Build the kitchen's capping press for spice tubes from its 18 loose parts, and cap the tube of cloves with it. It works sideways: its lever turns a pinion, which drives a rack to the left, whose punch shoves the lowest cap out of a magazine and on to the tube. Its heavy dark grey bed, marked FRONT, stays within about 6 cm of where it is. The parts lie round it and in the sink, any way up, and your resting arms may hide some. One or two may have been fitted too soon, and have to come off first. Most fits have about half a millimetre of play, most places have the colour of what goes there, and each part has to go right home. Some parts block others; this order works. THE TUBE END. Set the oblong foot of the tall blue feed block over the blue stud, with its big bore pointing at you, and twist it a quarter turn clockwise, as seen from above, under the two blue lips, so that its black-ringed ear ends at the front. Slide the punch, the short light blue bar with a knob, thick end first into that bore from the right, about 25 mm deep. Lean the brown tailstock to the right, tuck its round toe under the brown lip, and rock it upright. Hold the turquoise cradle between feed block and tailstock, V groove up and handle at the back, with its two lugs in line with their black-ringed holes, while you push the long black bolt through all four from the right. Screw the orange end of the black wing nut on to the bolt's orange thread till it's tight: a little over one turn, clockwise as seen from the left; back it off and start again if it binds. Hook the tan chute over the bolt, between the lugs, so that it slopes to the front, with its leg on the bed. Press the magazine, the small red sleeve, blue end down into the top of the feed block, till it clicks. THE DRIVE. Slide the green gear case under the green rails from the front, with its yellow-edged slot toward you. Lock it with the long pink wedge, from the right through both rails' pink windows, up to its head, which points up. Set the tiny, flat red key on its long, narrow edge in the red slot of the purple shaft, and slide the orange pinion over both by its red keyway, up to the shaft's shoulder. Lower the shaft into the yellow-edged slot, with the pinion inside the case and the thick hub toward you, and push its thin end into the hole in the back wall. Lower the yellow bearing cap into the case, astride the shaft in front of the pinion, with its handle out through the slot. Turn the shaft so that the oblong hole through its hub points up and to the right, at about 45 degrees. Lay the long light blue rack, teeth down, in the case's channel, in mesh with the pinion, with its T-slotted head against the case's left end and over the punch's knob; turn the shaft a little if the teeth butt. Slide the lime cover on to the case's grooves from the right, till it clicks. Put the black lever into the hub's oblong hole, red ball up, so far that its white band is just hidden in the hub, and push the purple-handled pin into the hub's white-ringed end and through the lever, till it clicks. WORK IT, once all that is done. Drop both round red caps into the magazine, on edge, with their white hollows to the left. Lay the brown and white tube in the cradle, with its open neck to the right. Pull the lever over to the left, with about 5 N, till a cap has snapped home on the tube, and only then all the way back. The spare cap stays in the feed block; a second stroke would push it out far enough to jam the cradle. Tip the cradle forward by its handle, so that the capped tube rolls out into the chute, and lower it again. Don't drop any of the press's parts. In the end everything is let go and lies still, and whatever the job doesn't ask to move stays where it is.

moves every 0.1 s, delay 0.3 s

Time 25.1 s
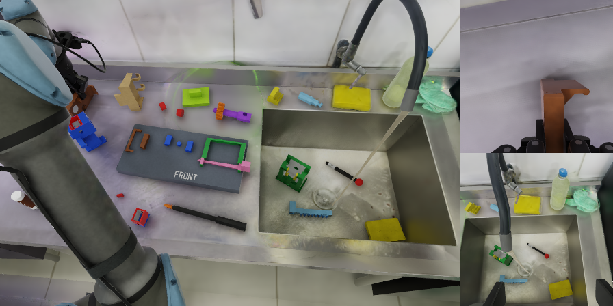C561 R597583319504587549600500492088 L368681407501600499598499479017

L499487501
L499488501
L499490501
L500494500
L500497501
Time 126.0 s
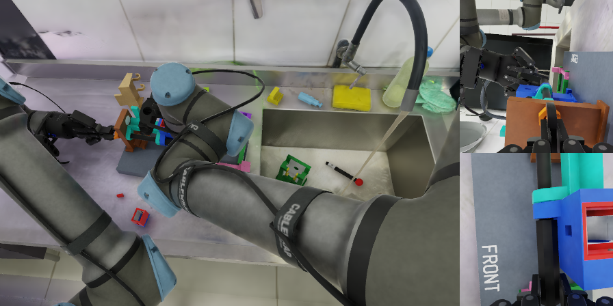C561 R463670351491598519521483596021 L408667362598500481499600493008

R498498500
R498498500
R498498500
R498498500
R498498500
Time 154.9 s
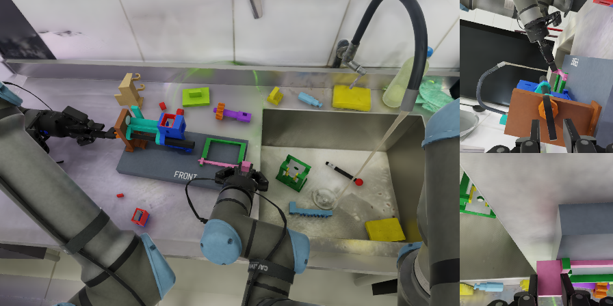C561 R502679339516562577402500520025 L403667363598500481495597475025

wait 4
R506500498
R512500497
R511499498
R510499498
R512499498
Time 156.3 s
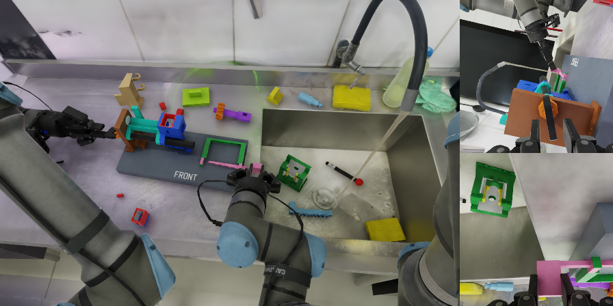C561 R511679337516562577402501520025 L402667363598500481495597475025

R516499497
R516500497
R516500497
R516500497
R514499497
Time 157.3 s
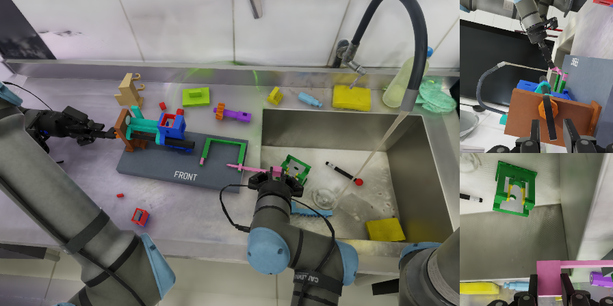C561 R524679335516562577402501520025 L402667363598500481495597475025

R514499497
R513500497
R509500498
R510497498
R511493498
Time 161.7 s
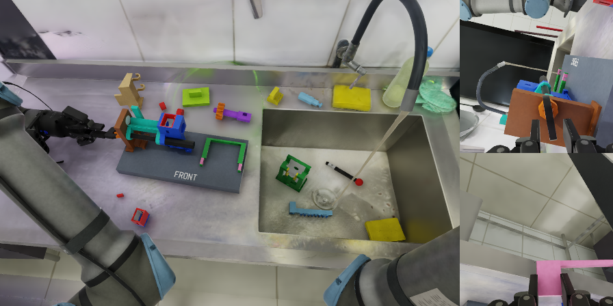C561 R474669242465580549414494449025 L402667363598500481495597475025

R430505375507477515490
R446512375507478515490
R463517384506481514490
R478519401504484512490
R489518424503488510490
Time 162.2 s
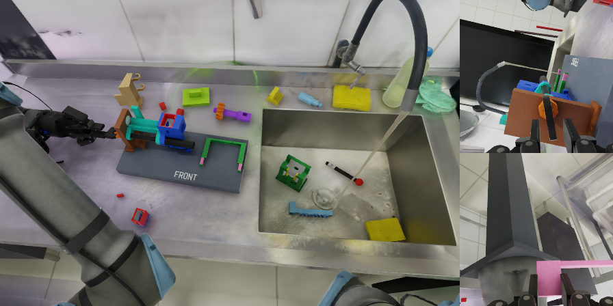C561 R440668190432563538440484421025 L402667363598500481495597475025

R496512453502493506490
R499506479501497503490
R500501495
hold
hold
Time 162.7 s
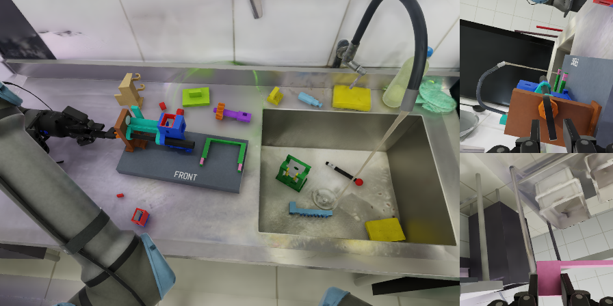C561 R433674159419551528457481412025 L402667363598500481495597475025

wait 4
L500499500499501501500
L500499500498502503500
L500498501496504508500
L499497502495505512500
L497495503493506517500
L495494504492506520500
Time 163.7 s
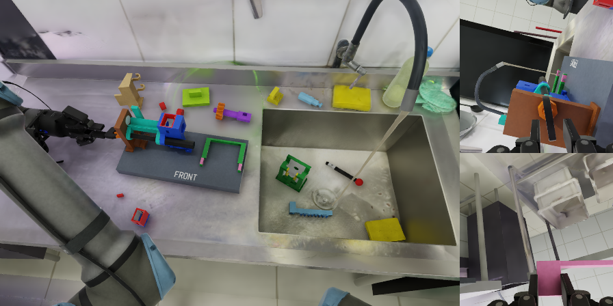C561 R433675159419551528457481412025 L402667363598503479491596473025

L494492507491505524500
L492491510491504526500
L490489512491502528500
L488486515491499530500
L487482517492496531500
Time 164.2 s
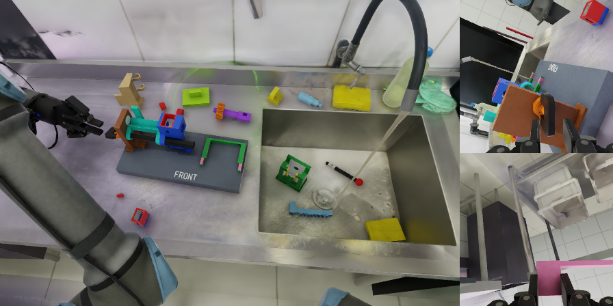C561 R433675159419551528457481412025 L400665365590530469459584463025

L486479520493494531500
L485477521495492529500
L485476522497490527500
L487475521499489524500
L489475519500490521500
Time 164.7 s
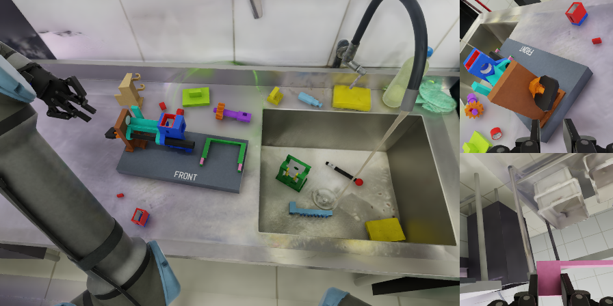C561 R433675159419551528457481412025 L394658373570564467430551451025

L491477516500491518500
L493481512501493513500
L496487508501495508500
L498493504501498503500
L500498501
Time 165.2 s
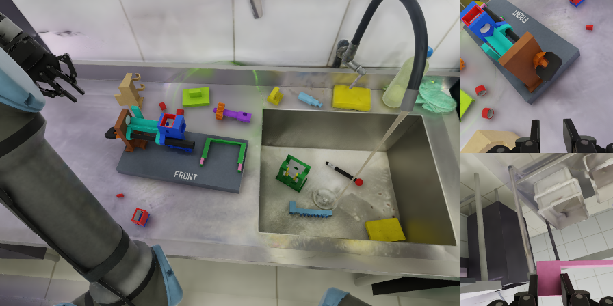C561 R433675159419551528457481412025 L389648381550583476426527439025

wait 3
L502501500500500501500
L505504500498500504500
L509509500496499508500
L512514500494499513500
L515518499493498517500
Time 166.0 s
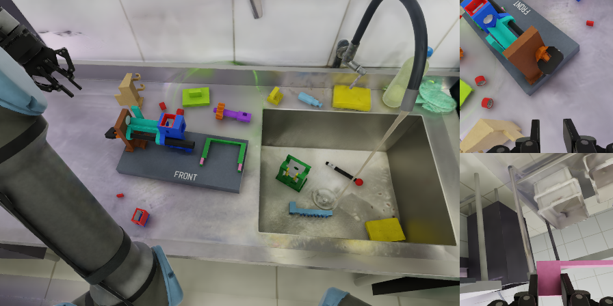C561 R433675159419551528457481412025 L388647382548585477426525438025

L518520500493497521500
L520520502494495525500
L521519504496494528500
L521517506499493530500
L523514507502492531500
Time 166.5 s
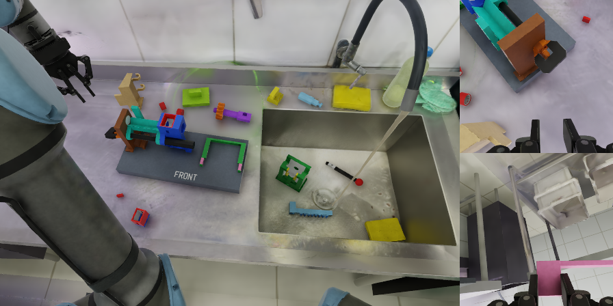C561 R433675159419551528457481412025 L395655382524592470425497433025

L524510509506490531500
L525505510510489531500
L526500511514489529500
L528496511517490528500
L528492510519490525500
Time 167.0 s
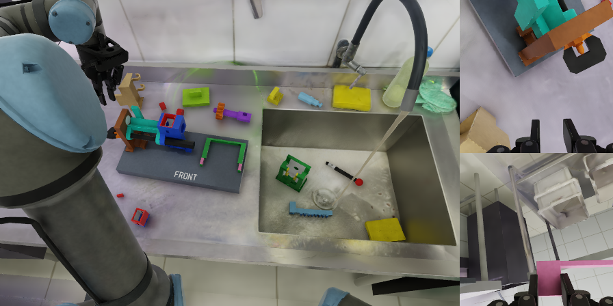C561 R433675159419551528457481412025 L405661385482595474444469423025

L528490508520490522500
L526488507520491518500
L524488505518493514500
L520488503516495511500
L516490501512496508500
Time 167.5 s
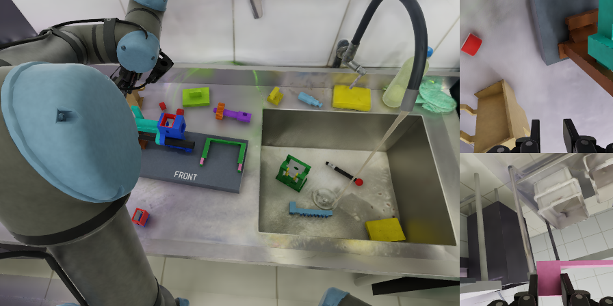C561 R433675159419551528457481412025 L417659389452587493467475409025

L510493500508497505500
L505497500503498502500
hold
hold
hold
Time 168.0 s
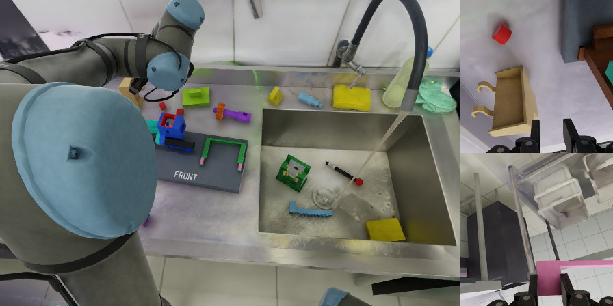C561 R433675159419551528457481412025 L424654390440580506477490403025

hold
L499503502501499501500
L497511506501495503500
L495523510502490506500
L494534514503486510500
L494542515504485512500
L494544516505486514500
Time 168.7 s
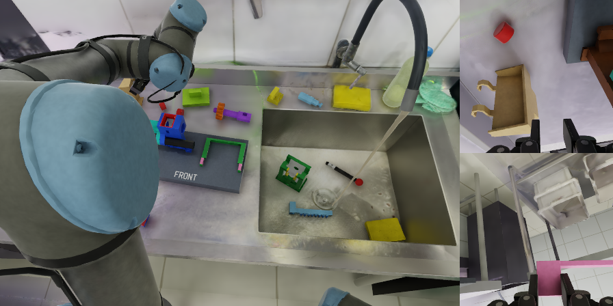C561 R433675159419551528457481412025 L423656392438578504481490402025

L495542514506488513500
L496535512505491511500
L498524508504494507500
L499511503501497503500
L500503500
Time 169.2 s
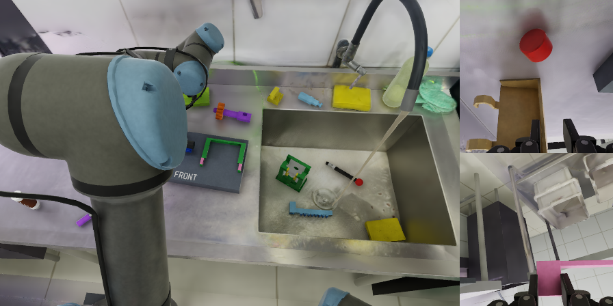C561 R433675159419551528457481412025 L421674398424565495503497400025

hold
hold
hold
L494502500501500501500
L488503500
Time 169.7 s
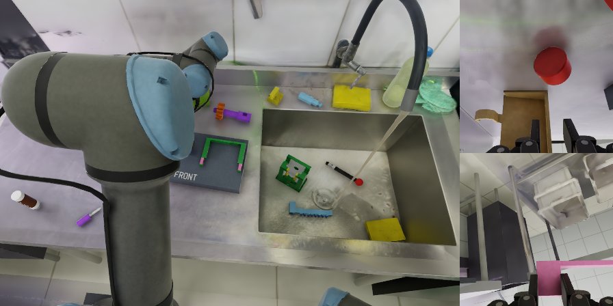C561 R433675159419551528457481412025 L421678399422562494507499400025

L488503500
L489505499
L490507499
L488509498
L489508498
L491506498
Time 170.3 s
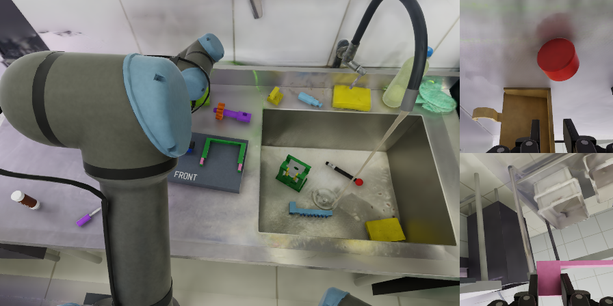C561 R433675159419551528457481412025 L416680400421561494507500400025

L492506499
L493506499
L493506499
L495504498
L496503499
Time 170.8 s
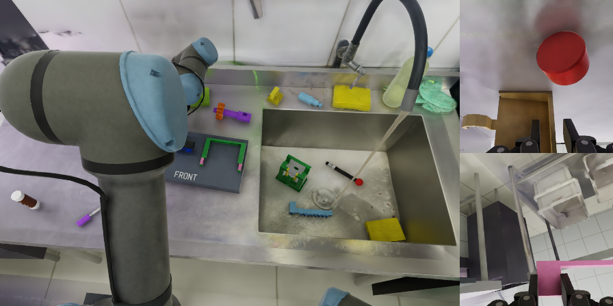C561 R433675159419551528457481412025 L413682400421561494507500400025

L497503499
L496503499
L498502499500501501475
L498501499500501501475
L499501499500500500475
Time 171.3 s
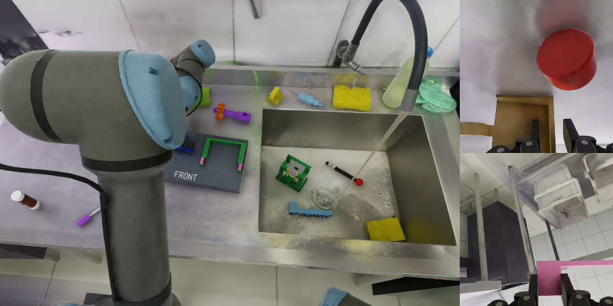C561 R433675159419551528457481412025 L411683400421561494507500400025

L500501499499500500492
L500501499499500500495
L500501499500500500495
L500501500500500500495
hold
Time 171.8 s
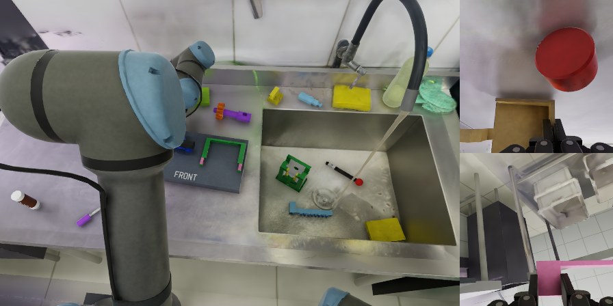C561 R433675159419551528457481412025 L411684399421561495507500400005

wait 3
L500495499
L500490499
L500484500
L500482501
L500487501
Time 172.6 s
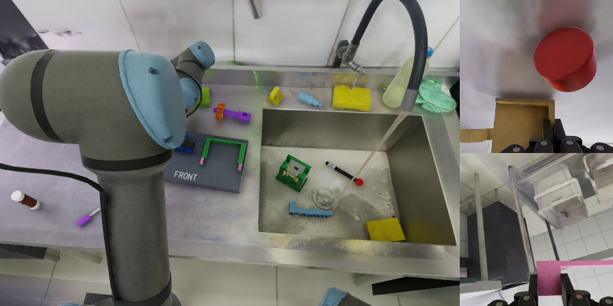C561 R433675159419551528457481412025 L411683399421561494507499400005

L500493501
L500497501
L500497501
L500497501
L500498501
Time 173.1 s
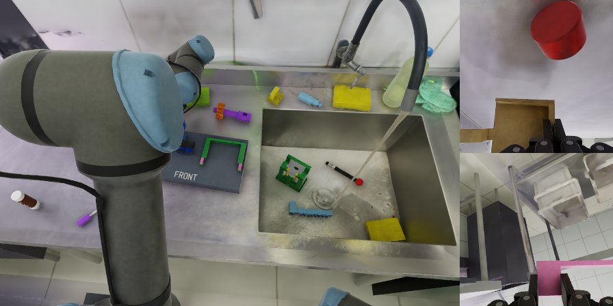C561 R433675159419551528457481412025 L411679399421561494507499400005

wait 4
L500494498500500499495
L502479492499500496495
L505457482497499492495
L507436468495499488495
L510421454494499485495
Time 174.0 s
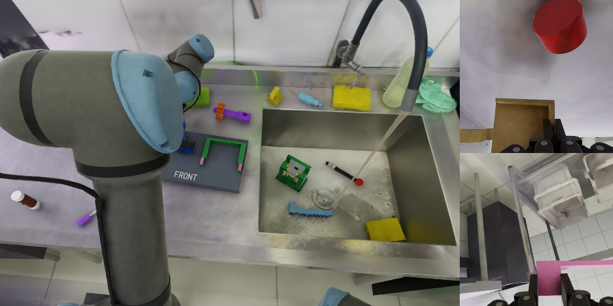C561 R433675159419551528457481412025 L411677399421561495506500400005

L514413439494499482495
L518411425494499481495
L521414414494499480495
L523423408494500481495
L524434409495500482495
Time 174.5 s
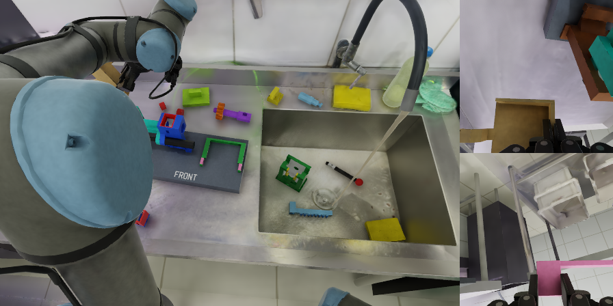C561 R433675159419551528457481412025 L416641377438578487507489401005

L523448418497500485495
L519463433498500488495
L512479457498500493495
L505492480499500497495
L501499495
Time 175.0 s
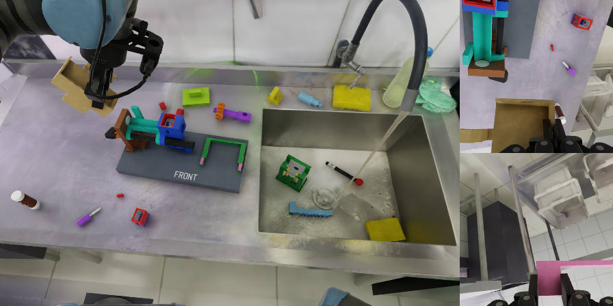C561 R433675159419551528457481412025 L426614342459589482503482402005

hold
hold
hold
hold
hold
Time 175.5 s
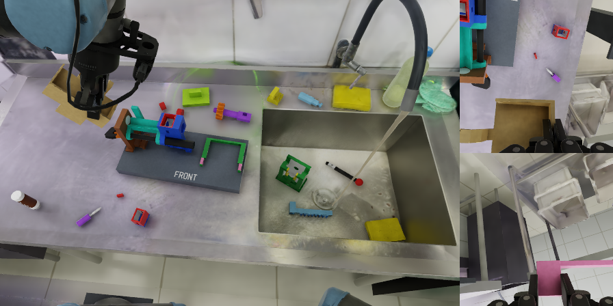C561 R433675159419551528457481412025 L428610334463591481502481402005

L500507500499500498495
L500524500496500492495
L501548499494500483495
L503569498493500475495
L506580497495501469495
L509584498498501465495
L512580499503501463495
L513571501508500464495
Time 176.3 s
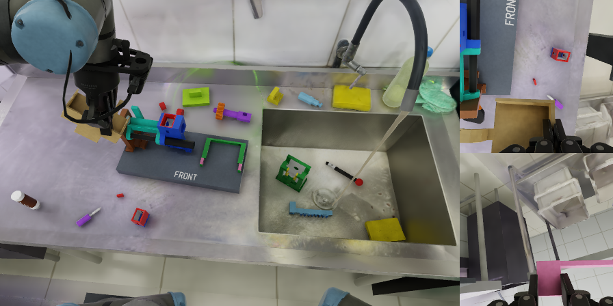C561 R433675159419551528457481412025 L429632333489596474495473404005

L512558503512500468495
L510545504514499474495
L508531504512499480495
L505518503509499488495
L502507502504499494495
